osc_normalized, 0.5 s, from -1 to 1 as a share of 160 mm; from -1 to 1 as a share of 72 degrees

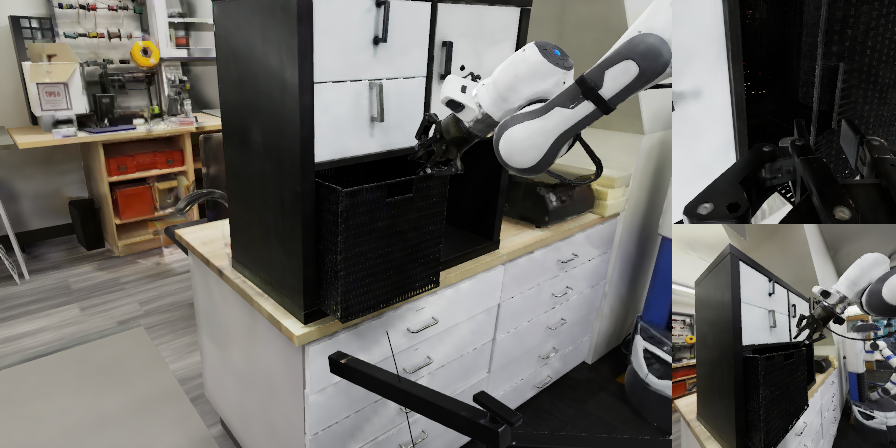R 642 30 404, 76 2 -65, -65 1 -76, 32. Camera -36 778 643, 74 -58 -35, -61 -79 0

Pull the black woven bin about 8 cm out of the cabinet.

[-0.004, -0.002, 0.004, 0.000, 0.000, 0.000, 0.28]
